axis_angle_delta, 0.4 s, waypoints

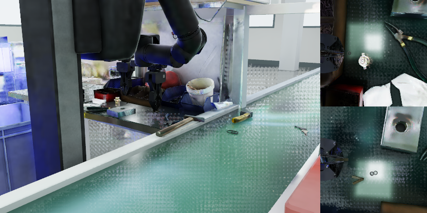R 328 38 34, -1 0 -100, 100 5 -1, 5. L 416 302 53, 0 1 -100, 0 100 1, 0. Camera -711 -795 364, 77 60 -24, 61 -79 0

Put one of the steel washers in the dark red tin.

right position: 0.1 -0.1 -0.3; rotation: -0.74 -0.64 0.22 0.2; gripper: 0.0
left position: 0.0 0.0 -1.7; gripper: 2.4
